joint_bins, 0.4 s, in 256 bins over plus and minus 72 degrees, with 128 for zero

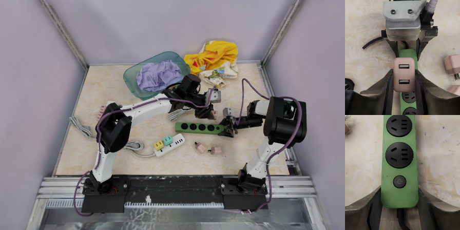R joints -14 110 53 -51 -61 -110, 272 -238 19, 7 89 -46, 100 -8 -1, 46. L joints -49 122 97 -12 41 25, 291 -182 150, -10 -89 -44, -99 11 2, 26. Camera -112 -22 857, 49 3 -87, 0 -100 -3

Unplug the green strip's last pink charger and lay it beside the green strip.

120 129 132 121 129 125 5 115 136 142 110 109 126 0
